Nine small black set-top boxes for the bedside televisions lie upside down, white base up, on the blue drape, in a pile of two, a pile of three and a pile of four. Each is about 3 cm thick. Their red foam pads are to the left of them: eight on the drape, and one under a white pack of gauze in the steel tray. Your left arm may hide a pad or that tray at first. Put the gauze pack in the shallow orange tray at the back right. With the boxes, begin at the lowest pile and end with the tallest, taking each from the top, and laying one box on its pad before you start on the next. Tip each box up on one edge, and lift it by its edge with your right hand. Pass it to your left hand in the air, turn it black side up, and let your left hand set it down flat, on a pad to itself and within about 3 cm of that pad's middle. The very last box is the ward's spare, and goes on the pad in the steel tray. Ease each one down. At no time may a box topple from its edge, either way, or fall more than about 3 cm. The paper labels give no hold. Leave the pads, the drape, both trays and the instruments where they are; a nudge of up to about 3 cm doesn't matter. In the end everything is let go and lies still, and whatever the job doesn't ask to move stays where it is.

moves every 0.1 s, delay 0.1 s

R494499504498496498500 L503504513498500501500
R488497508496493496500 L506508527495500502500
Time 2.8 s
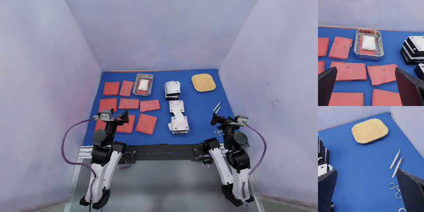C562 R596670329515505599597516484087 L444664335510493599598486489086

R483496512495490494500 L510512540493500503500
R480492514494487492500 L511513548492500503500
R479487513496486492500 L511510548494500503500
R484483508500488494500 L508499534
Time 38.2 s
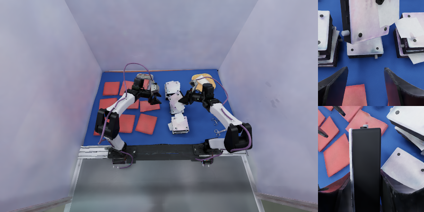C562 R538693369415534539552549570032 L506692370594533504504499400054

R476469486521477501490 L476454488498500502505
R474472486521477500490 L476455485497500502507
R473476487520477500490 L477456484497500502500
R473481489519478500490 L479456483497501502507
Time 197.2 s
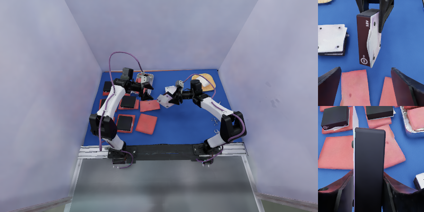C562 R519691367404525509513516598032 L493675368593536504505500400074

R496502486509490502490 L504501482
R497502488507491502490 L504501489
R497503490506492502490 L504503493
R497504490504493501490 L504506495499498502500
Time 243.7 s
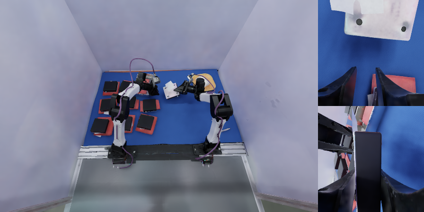C562 R533709401411520541536586535032 L502716400585550517525490404029

R484480463525482494490 L487458464503507495505
R484481463525482494490 L488459463503506495508
R484483463525482494490 L489460463502506495505
R485486462524483494490 L490461462502506496508
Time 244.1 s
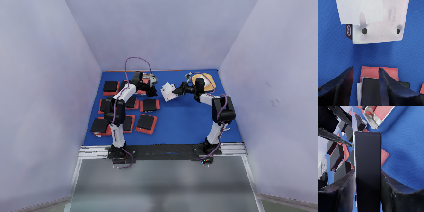C562 R529702393407516532533572560032 L498706392586548515521492403038

R486490461523483494490 L491461461502506496505
R486492461523483494490 L492463460502506496508
R486493461523483494490 L492464459501506495505
R487494462523483494490 L494464459501507495509
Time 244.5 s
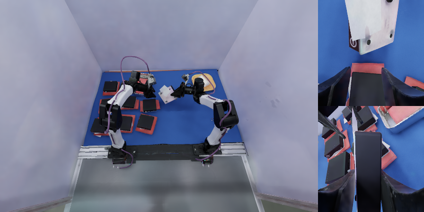C562 R524697384404514522526553581032 L496697384587547513518494402047

R487495461522483494490 L494466459501507495506
R488497462522483494490 L496467458501507495510
R489500463520484494490 L498470459501506495507
R492504470514487495490 L499476466500505496505
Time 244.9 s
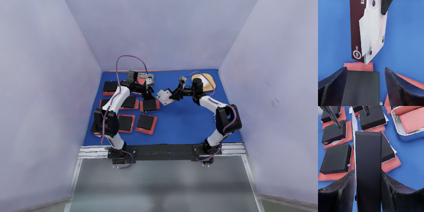C562 R520692376402515512516529594032 L495688375589545511514496401058

R494507473511488495490 L502479469500506496510
R495509475509490495490 L504483471500506496509
R495508476508490496490 L505485472500506496506
R495504477507491497490 L505483473501506496500
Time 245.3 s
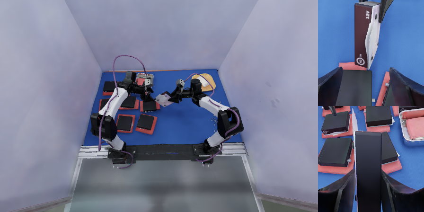C562 R518692370402518506508514599032 L494683370589544510513497401069

R496504480506492497490 L506484474501507495500
R497506482504493497490 L509487476500507495509
R497508482503494498490 L510490478500507495509
R497508483503494498490 L512491478500507496507
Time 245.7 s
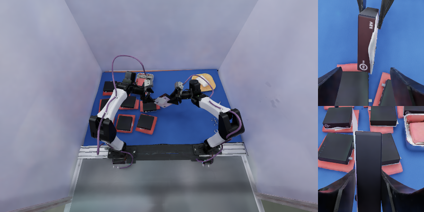C562 R516692367402520502503505600032 L494681368590543509511498401074

R497508483504494498490 L512491478501507496500
R498508485502495498490 L510490481501506496500
R499508487500496498490 L507491483501505496500
R501508489498497498490 L504491486501504496500
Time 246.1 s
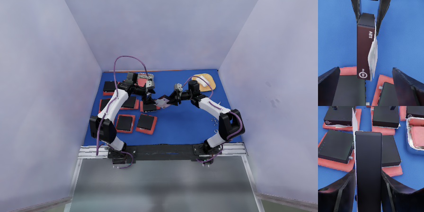C562 R515692365402521499499499600032 L497680365590543506508498400078

R501507490497498499490 L504492487501504496500
R501507490497498499490 L504491487501504496500
R501506490496498499490 L504491487501504496500
R500505491497498499490 L503492489501503496500
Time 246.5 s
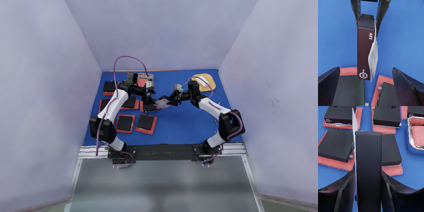C562 R516693364402522499498499600032 L497680364590542505507497400078

R500503493498498500490 L503494492501503497500
R500501495 L502497497
R500500497
L500502502
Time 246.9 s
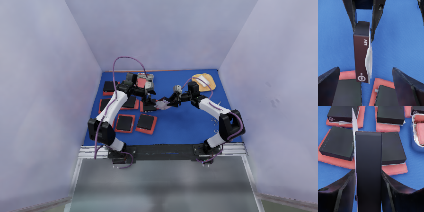C562 R516694363403522497498501600032 L498678361592539503504498400078

L500502502
L500502503
L500502502
L500502502
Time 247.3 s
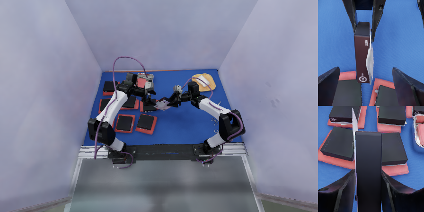C562 R516694362402522496497501600032 L498678361592539503504498400078

L500502502
L500502502
L500502502
L500502502
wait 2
